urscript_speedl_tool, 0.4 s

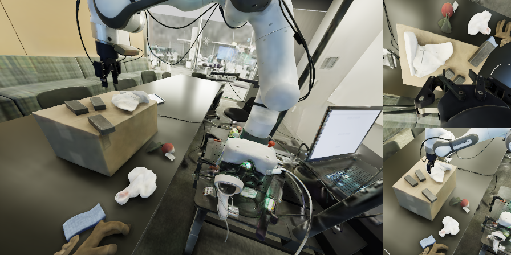R -355 186 587, -10 99 0, -5 -1 -100, 74. Camera 595, 8 53 85, 99 -15 0

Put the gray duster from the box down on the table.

speedl(in_tool([0.055, 0.247, 0.078, 0.03, 0.13, 0.89]), a=5)
rq_move(41)
